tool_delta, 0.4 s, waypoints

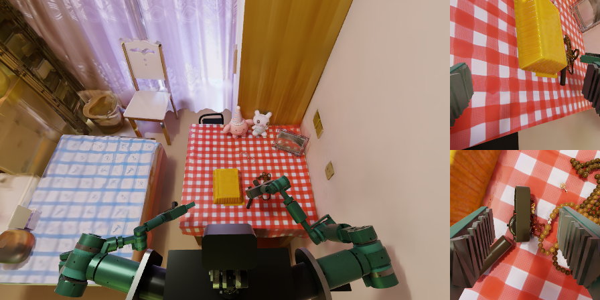R 171 1290 574, -15 90 41, 92 -3 40, 46. L -208 1235 451, 61 54 58, 69 -72 -5, 79. Camera 1383, 0 83 55, 100 0 0

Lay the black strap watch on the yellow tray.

R489501556496498501488 L500500500500500500501
